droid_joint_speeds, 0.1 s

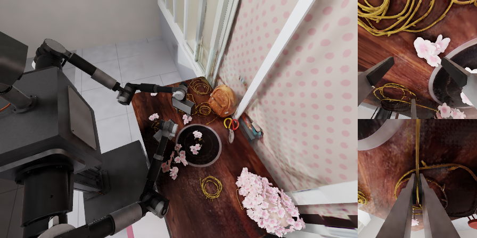R joints 133 -94 -133 -79 31 98 116, 421 10 26, 13 23 -96, -91 -36 -21, 2. L joints -128 -109 128 -64 -9 104 -77, 580 99 61, 1 0 -100, 55 -83 1, 79. Camera 315 -433 971, 21 48 -85, 92 -40 0

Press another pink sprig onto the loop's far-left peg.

[0.00, 0.00, 0.00, 0.00, 0.00, 0.00, 0.00, 1.00, -0.22, -0.10, -0.14, 0.40, -0.05, -0.21, 0.65, 0.04]
